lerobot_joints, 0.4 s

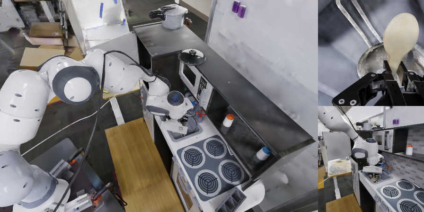R joints 7 47 -18 -100 59 151 -84, 701 -105 -27, 33 17 -93, -48 88 -1, 18. Camera 189 -473 816, 46 47 -75, 71 -70 0
{"j1.pos": 7.2, "j2.pos": 47.0, "j3.pos": -18.4, "j4.pos": -100.2, "j5.pos": 59.0, "j6.pos": 151.4, "j7.pos": -83.6, "grip.pos": 20}

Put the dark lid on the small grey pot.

{"j1.pos": 7.5, "j2.pos": 46.8, "j3.pos": -19.1, "j4.pos": -100.3, "j5.pos": 58.0, "j6.pos": 149.5, "j7.pos": -82.8, "grip.pos": 38}
